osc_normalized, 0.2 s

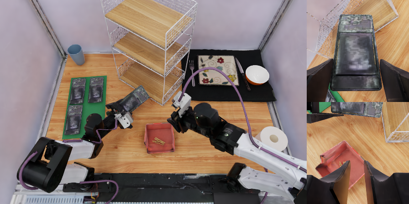R 214 -44 208, 57 72 -40, 78 -62 0, 23. L 307 153 124, 75 -65 -12, -57 -53 -63, 75. Camera -162 5 971, 51 2 -86, 1 -100 -2

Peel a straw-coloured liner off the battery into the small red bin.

[0.027, 0.035, 0.024, 0.005, -0.013, -0.014, 0.47, -0.024, -0.005, 0.104, 0.411, -0.413, -0.084, 0.21]
